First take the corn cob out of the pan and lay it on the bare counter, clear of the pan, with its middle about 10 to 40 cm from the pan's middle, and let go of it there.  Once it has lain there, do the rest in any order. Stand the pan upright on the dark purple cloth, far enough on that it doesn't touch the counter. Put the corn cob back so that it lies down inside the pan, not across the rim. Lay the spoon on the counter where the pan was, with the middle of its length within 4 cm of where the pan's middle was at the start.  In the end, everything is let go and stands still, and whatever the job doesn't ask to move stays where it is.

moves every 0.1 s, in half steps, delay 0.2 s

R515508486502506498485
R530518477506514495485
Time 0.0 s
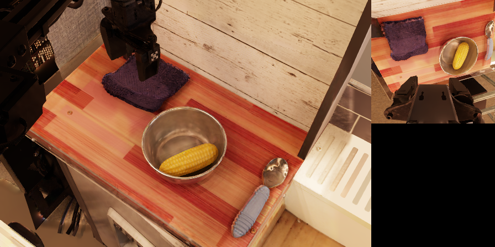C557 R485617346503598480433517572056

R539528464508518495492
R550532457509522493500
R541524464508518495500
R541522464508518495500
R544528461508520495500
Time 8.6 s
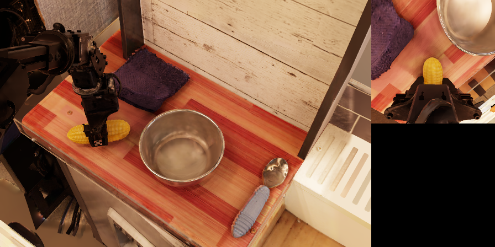C557 R470647338502599489481512597030

hold
hold
R500500500500502500514
R500500500500502500510
R500500500500500500508
hold
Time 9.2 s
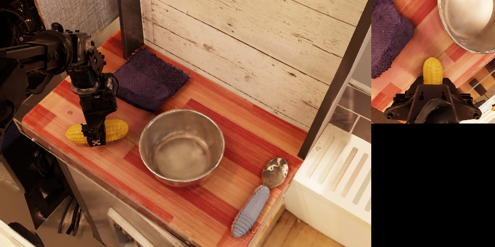C557 R469647339502599489482511598035

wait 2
R506472503502500500500
R513444505
R530436483506506499500
R549432465514512501500
R562450458518516500500
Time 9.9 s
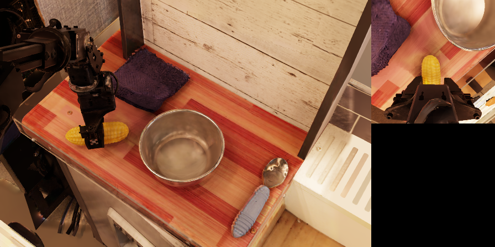C557 R470643337502599488482512598039

R567474451516518500500
R558484460516516498500
R560486458514518499500
R562488454514518501500
R560488456514518499500
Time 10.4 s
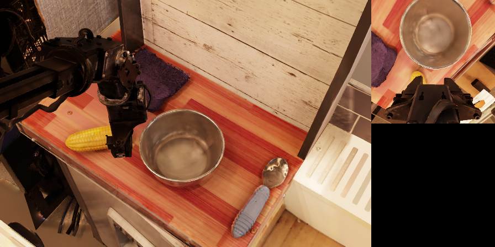C557 R482635328501600500493500600039

R552492461512514499500
R545496465510512499500
R537496470508512499500
R530496475506508499500
R522496482504506500500
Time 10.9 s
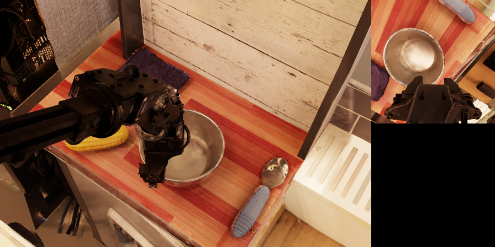C557 R493635319500600509504491599039

R517502488
R513506491
R511510489
R511510489502502500500
R513510491
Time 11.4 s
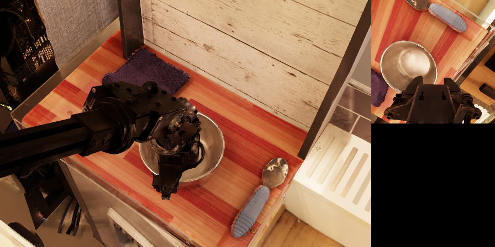C557 R497635317501599512507488599039

R511510491500502502500
R507506491
R505504493
R504502496
R502502496
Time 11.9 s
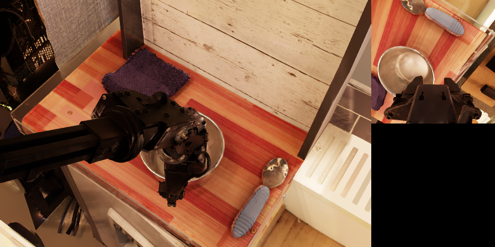C557 R499636316501599514509486599039

hold
R502502498
R502500498
hold
hold
hold
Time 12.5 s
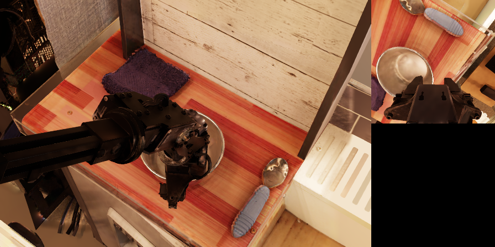C557 R499637315501599513509487599039

hold
R500512502
R498520504
R494524501
R496518502
R496516502
R498514504500496500500
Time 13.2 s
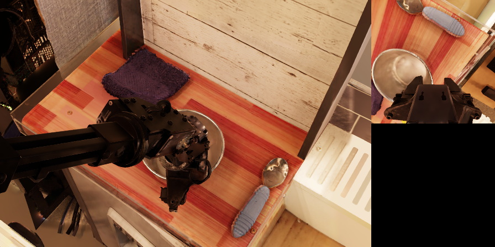C557 R499640315501599514510486599039

R496514504
R496516504
R496512502
R496506500
R496500502
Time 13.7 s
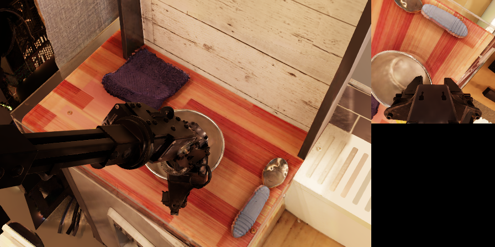C557 R499643316501599514509486599039

hold
hold
hold
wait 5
R500500502500500500460
R500500500498500500460
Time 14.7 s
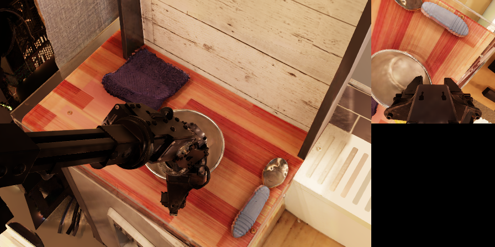C557 R499644316501599514509486599039

R500500500500500500475
R500500500500500500495
hold
hold
hold
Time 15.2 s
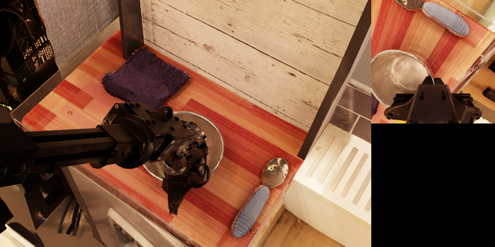C557 R499644316501599514509486599005

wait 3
R502476504500500498496
R507450509
R497442532502486496496
R496438557503474494496
R487458574504468496496
R483482576502466496496
R487492552500476498496
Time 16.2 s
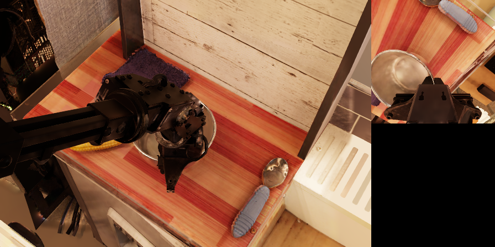C557 R497636322498599512500488599004

R485498550498476500496
R484494564500472500496
R487496556502476498496
R483500552502478500496
R483502554500476500496
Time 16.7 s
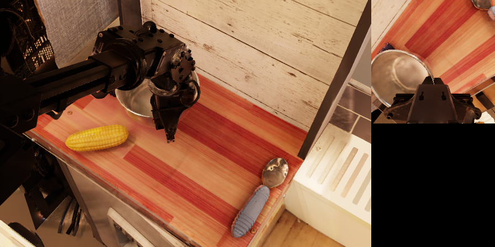C557 R494634337496599512479488597004

R485502554502478500496
R491500529502488500496
R494506523502492500496
R496508524504490500496
R497510526504490500496
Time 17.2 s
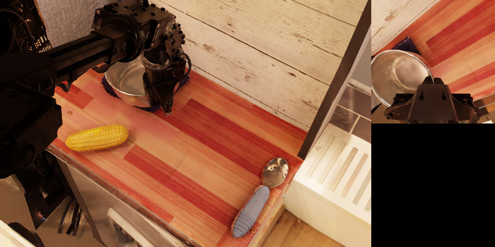C557 R491635346495599511464488593004

R496506522504492500496
R498502520504496500496
R497502514
R499506508
R499508506502500500496
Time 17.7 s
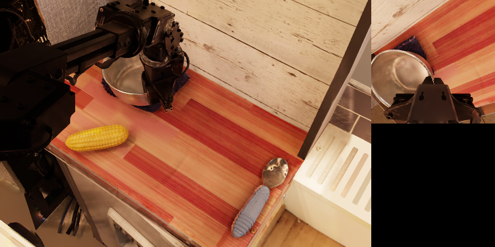C557 R490639349494599509459489590004

R498510504
R498508504
R498504502
hold
R498500504
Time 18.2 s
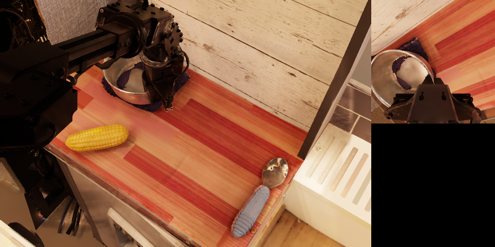C557 R491640350494599511459488590004

R499500506
R499500506
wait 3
R500500500500500502538
R500500500500500500538
R500500500500500500527
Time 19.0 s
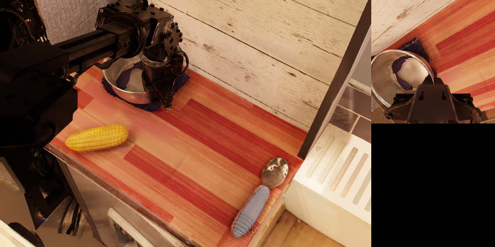C557 R490640351494599511459487590009

R502496500500500500508
hold
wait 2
R511470493500500498500
R521442486501500494500
R531448467491492489500
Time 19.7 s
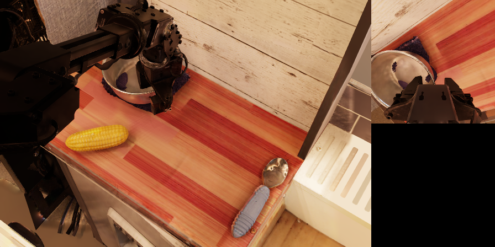C557 R490641350493599510459488590040

R537458450482482482500
R544480441478482480500
R544492441478482480500
R544494439478480480500
R544498435476482480500
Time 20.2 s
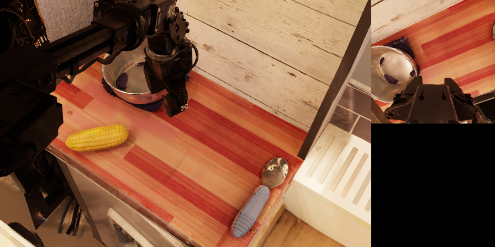C557 R496632342505600499446504584040

R546496437480482480500
R546498439480480480500
R546498441480482480500
R544496441480482480500
R544500441480480480500
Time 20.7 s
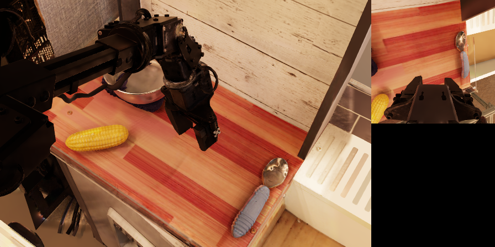C557 R507633327524595481434530569040

R543504443480482480500
R528502463489492487500
R521512474491494491500
R524518478491492491500
R520524474489494493500
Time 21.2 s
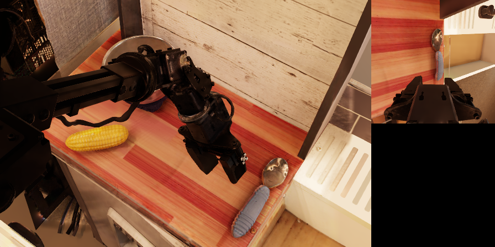C557 R515634316540587471431549552040

R520520478491496493500
R513516485494498497500
R511514487
R511514489
R511516487
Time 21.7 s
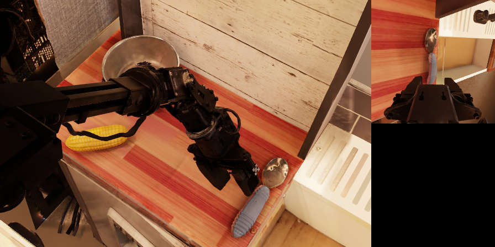C557 R519637313547583470430556545040

R511516489
R509516489
R511514489
R507508489
R505506491
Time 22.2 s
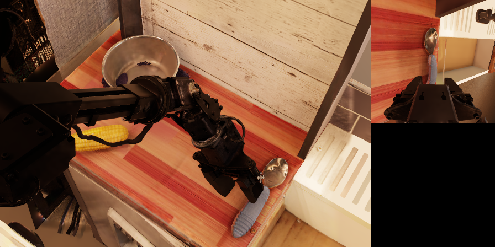C557 R521640312547583470430556545040

R503504494
R504502496
R504502496
R504502496
R502502498
R502502498
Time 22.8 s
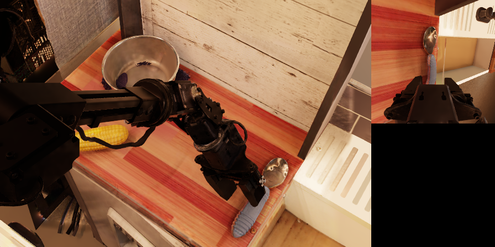C557 R521640311547583469431556545040

hold
hold
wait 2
R504508496
R507514491
R507516489
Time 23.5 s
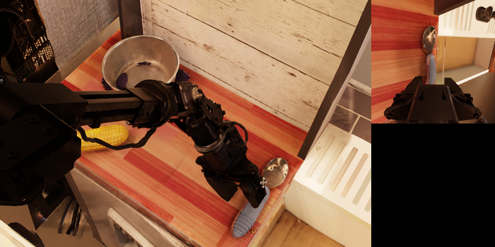C557 R522641311547583469431556545040

R507514491
R507510493
R507512493
R505514493
R503510494
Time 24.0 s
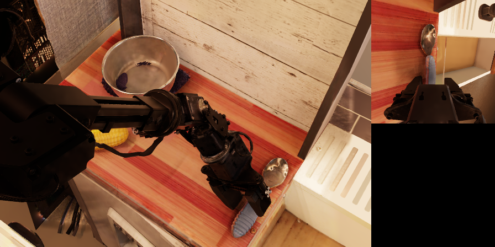C557 R524644309547582469431557545040

R502504498
hold
hold
hold
R500500500500500500460
R500500500500502500460
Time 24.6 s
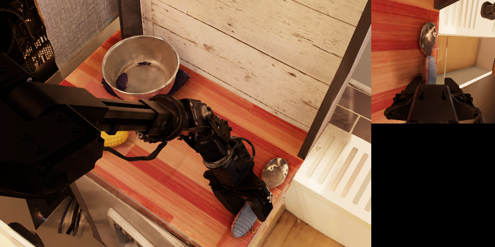C557 R524646308547582469431557545040

R500500500500500500474
R500500500498498500491
R502500500498498500491
R502500502500498500492
hold
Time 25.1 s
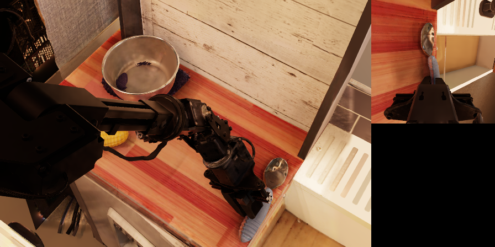C557 R524646308547582469433557548009

hold
hold
hold
R500500500500500500528
R500500500498500500528
R500500500500502500520
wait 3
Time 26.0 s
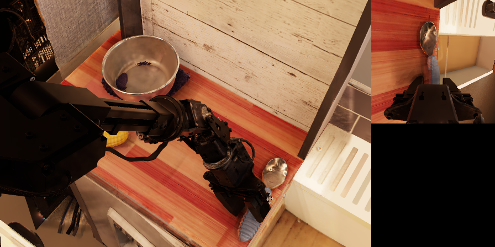C557 R524646308547582468431557546035

hold
R507484511511502509500
R513472525522502520500
R517482524523508526500
R518492520518508522500
R511502511512506519500
R509500509510506515500
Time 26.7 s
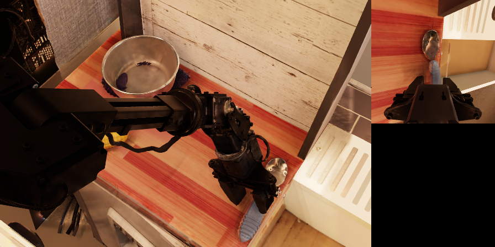C557 R525644312533591477423541550035

R507502509508506515500
R507504509508504515500
R507502511509504513500
R502504504505504510500
hold
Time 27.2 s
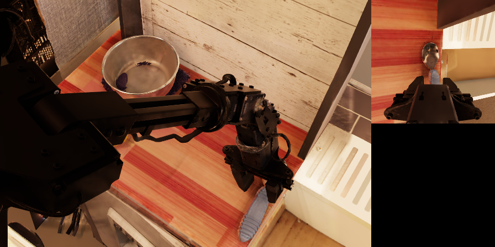C557 R528644315521597485420526555035

hold
hold
hold
hold
hold
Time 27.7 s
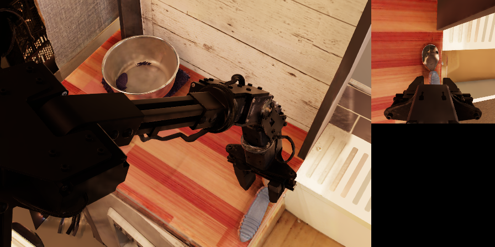C557 R528644315519597486420523556035

hold
R498508498
R495516494
R496518496
R498512500500500498500
R494512503
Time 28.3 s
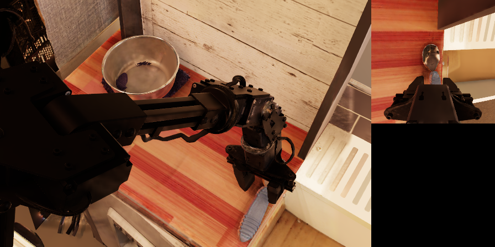C557 R528645315518597486420523556035

R492512505502498502500
R489506507504496504500
R489500509506494503500
R481498514509484505500
R477496514509480509500
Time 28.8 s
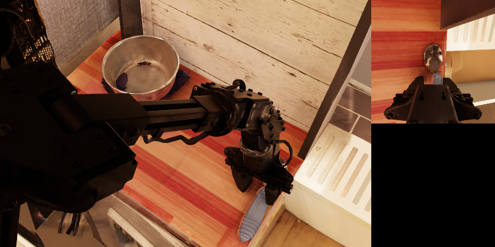C557 R527647316516598487420521556035

R483496510507486505500
R484500506504488504500
R480500506503486506500
R480500506503486508500
R480500506505486506500
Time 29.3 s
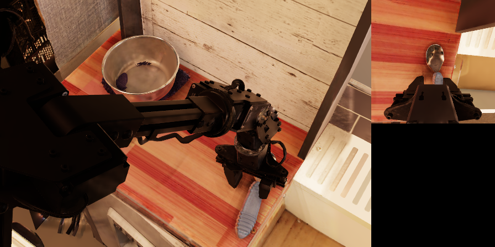C557 R524646318512599493412513546035

R480500504503486508500
R478500504501486510500
R484500504503492506500
R490502501
R492500499
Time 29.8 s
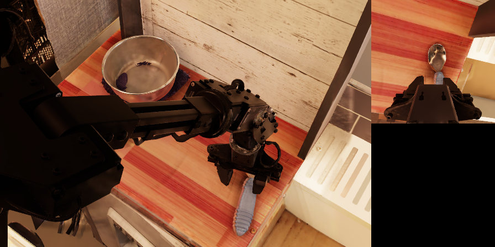C557 R522646319507600498407507535035

R492502499
R492502501
R492500501
R492502499
R494502501
hold
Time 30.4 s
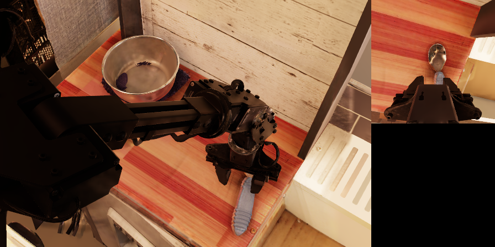C557 R521646319506600498407506535035

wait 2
R503492494500496500500
R507482487500494500500
R508482481500494500500
R512488479500496498500
R514488480502496498500
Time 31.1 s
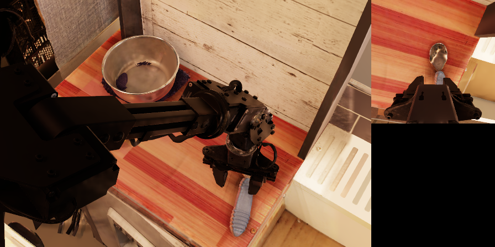C557 R520646318505600497405505530035

R516488480504496496500
R513492485
R513490487502500498500
R515492484
R514492482502500496500
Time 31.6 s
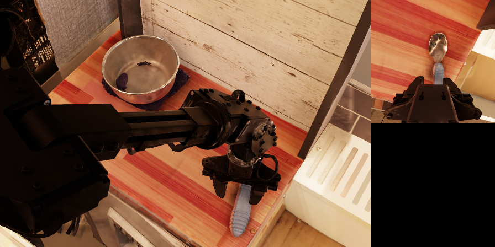C557 R520645314504600497403504525035

R513494489
R512492497
R512492499
R512492497
R512492497
